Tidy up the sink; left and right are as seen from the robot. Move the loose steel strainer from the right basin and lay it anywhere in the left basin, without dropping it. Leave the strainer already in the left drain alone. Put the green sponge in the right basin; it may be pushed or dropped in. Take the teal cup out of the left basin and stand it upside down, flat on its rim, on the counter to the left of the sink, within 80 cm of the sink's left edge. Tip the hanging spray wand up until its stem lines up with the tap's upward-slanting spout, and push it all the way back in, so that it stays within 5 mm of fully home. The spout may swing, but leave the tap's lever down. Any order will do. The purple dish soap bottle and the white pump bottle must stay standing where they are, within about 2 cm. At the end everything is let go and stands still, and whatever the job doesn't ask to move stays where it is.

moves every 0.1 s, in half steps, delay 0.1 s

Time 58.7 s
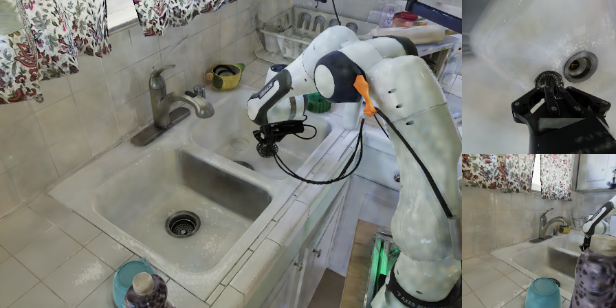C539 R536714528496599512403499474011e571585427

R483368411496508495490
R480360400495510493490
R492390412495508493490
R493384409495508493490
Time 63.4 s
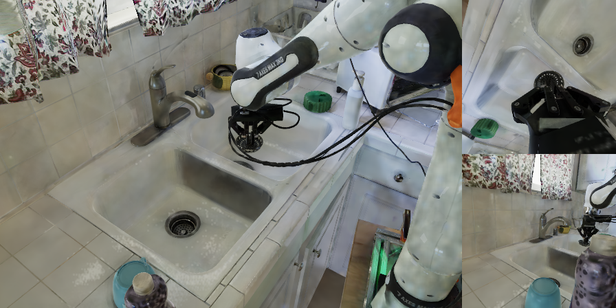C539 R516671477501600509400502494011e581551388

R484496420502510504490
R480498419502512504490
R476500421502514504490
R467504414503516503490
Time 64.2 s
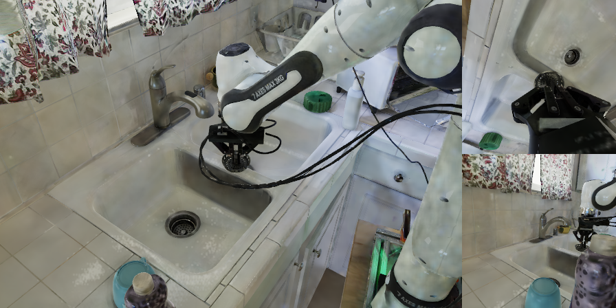C539 R505672456502600509400502506011e582549382

R468512442503512503490
R467528445503510503490
R465544450502512504490
R466550452501510502490
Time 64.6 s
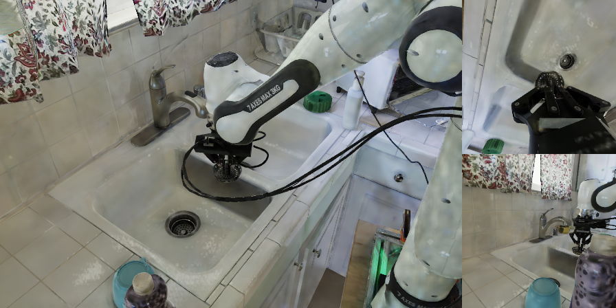C539 R499674448502599510401501511011e581549380

R471570458501508502490
R476582465501508502490
R483584472501506502490
R490592478
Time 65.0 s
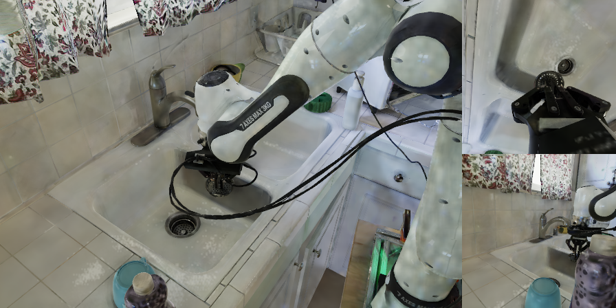C539 R493684442502600510401501515011e574552383

R495596483
R496600486
R500576489
R500576489
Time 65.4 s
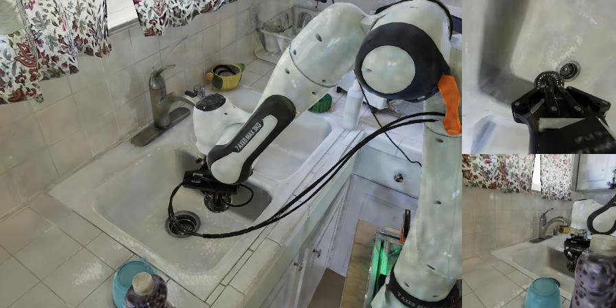C539 R492697440502600509401501516011e566556386

R498578490
R496586491
R497570493
R496568495
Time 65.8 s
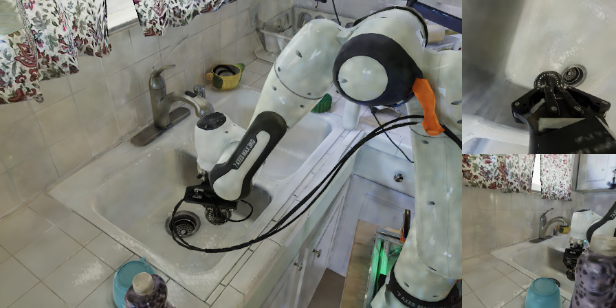C539 R492709438502600509401501516011e560561390

R494560501
R494554501
R495550502
R496536502
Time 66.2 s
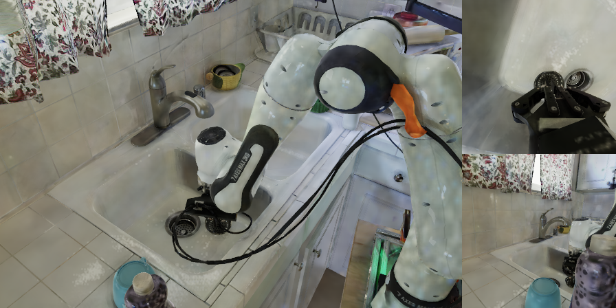C539 R492718438502600509401501516011e555566392

R496530502
R496524502
R498520501
R499520503
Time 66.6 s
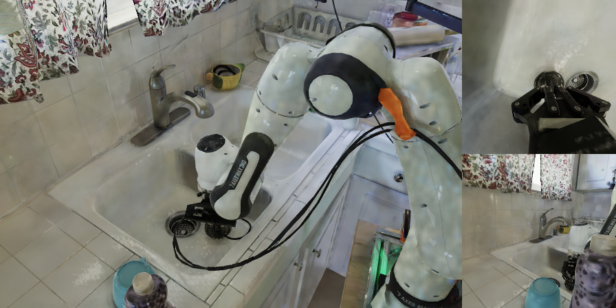C539 R491723438502600509401501516011e551569394

R501520502
R501518502
R500520500
R502520499
